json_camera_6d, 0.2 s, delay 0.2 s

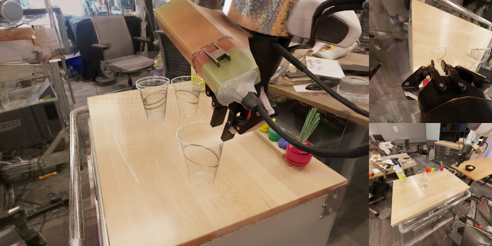R 60 6 380, -13 70 70, -46 -67 58, 28. Camera 334, -3 -88 -47
{"arm": {"position": [0.060, 0.006, 0.380], "rotation": [-0.876, 0.247, -0.414, -0.464, -0.667, 0.583], "gripper": 0.028}}

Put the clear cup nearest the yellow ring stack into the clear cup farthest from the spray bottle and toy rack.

{"arm": {"position": [0.053, 0.031, 0.406], "rotation": [-0.878, 0.246, -0.410, -0.460, -0.668, 0.585], "gripper": 0.028}}
